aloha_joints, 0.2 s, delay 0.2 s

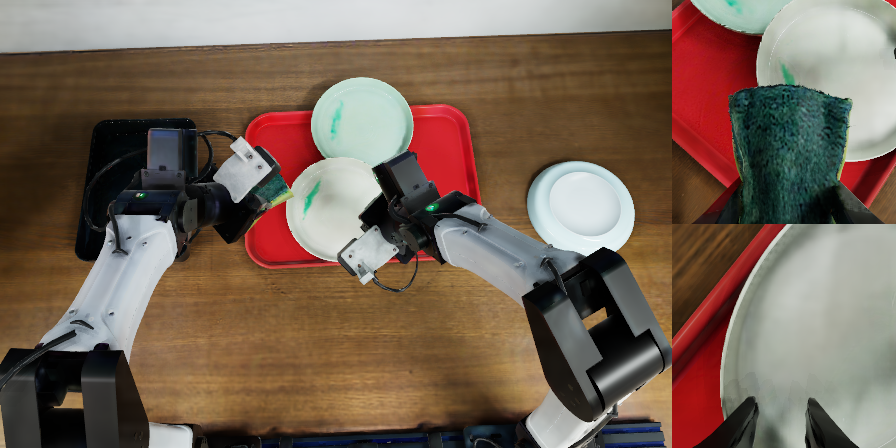R joints 28 105 60 -21 -7 -103, 346 -39 41, 31 30 -90, 63 64 43, 23. L joints -4 90 60 -30 28 40, 369 144 133, 40 -50 -77, -77 -63 1, 36. Camera 24 33 901, 36 -1 -93, -4 -100 -1
[-0.075, 1.578, 1.054, -0.527, 0.481, 0.693, 0.39, 0.493, 1.828, 1.047, -0.364, -0.120, -1.801, 0.25]

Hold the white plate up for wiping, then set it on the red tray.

[-0.075, 1.578, 1.054, -0.527, 0.481, 0.693, 0.27, 0.498, 1.865, 1.016, -0.366, -0.121, -1.795, 0.26]
